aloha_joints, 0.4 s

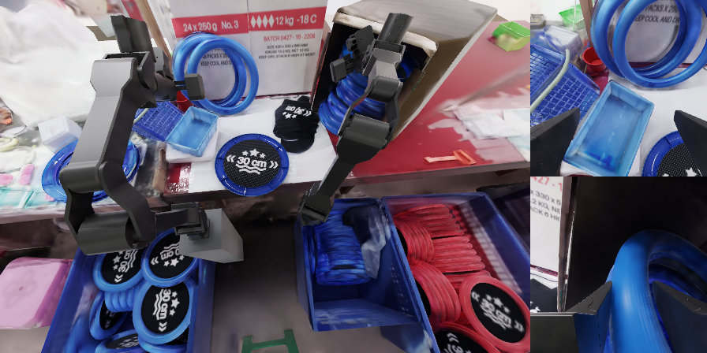R joints -32 98 84 -11 -24 -35, 473 -402 277, 92 -9 -39, 7 -93 37, 32. L joints 0 69 73 -45 -1 -1, 347 191 279, 76 1 -66, 1 -100 0, 86. Camera -151 -10 624, 47 -7 -88, -12 -99 1
[-0.005, 1.204, 1.269, -0.780, -0.018, -0.015, 1.00, -0.555, 1.712, 1.464, -0.194, -0.422, -0.607, 0.37]

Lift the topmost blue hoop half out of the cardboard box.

[-0.005, 1.204, 1.269, -0.780, -0.018, -0.015, 1.00, -0.492, 1.510, 1.299, -0.220, -0.365, -0.578, 0.29]
